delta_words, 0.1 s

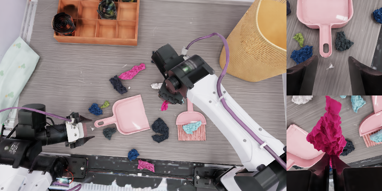R 82 631 106, 2 100 9, 89 2 -45, 4. L -185 658 1, 82 54 17, 22 -3 -97, 52. Camera 751, 0 98 18, 100 0 0

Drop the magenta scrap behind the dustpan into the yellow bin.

R right 12 up 34 away 9 tipaway 6 ccw 1 tipright 4 close 4 L right 11 down 14 away 19 tipaway 2 ccw 3 close 1
